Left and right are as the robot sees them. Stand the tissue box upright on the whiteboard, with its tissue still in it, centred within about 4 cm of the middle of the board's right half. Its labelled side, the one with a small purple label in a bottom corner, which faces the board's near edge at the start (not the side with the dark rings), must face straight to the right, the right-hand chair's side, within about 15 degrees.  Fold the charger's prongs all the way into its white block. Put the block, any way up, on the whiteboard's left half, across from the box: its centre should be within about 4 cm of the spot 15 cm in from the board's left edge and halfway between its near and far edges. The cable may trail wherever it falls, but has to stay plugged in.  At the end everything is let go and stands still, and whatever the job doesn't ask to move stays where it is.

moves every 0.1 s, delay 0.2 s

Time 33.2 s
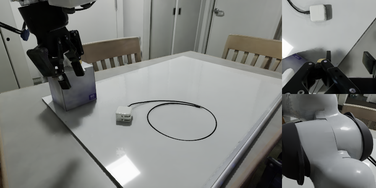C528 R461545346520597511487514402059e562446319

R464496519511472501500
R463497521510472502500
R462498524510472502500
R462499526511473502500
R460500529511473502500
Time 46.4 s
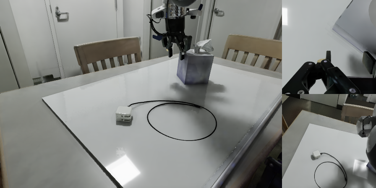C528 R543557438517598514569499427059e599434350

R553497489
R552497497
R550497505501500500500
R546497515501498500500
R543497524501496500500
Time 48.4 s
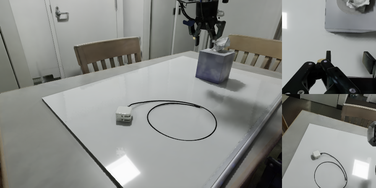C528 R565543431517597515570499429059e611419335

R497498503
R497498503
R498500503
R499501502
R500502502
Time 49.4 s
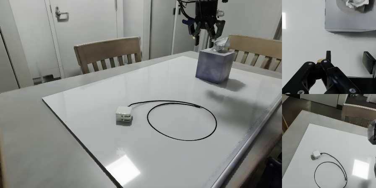C528 R565542432517597515570499428059e611419335

hold
hold
hold
hold
hold
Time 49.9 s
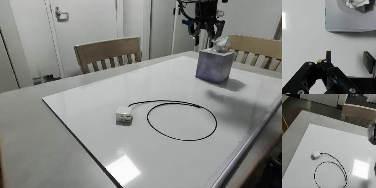C528 R565542432517597515569499428059e611419336

hold
hold
hold
hold
hold
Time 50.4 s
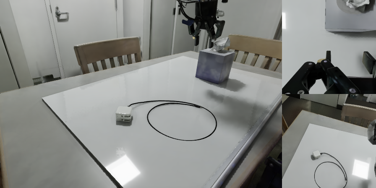C528 R565542432517597515569499428059e611419336

hold
hold
hold
hold
hold
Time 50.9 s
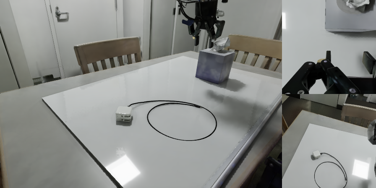C528 R565542432517597515569499428059e611419336

done
